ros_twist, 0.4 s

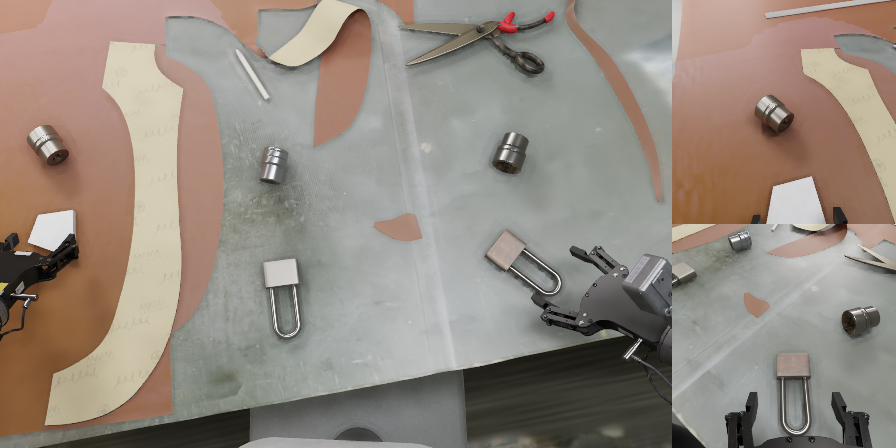R 274 -251 73, 53 61 -59, 75 -66 0, 70. L 332 418 41, 68 -4 -73, -6 -100 0, 70. Camera 154 6 867, 24 3 -97, 0 -100 -3

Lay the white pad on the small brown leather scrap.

right_twist: {linear: {x: 0.000, y: 0.000, z: 0.000}, angular: {x: 0.00, y: 0.00, z: 0.00}}
right_gripper: {position: 0.070}
left_twist: {linear: {x: 0.036, y: -0.003, z: -0.041}, angular: {x: -0.01, y: 0.00, z: 0.00}}
left_gripper: {position: 0.070}
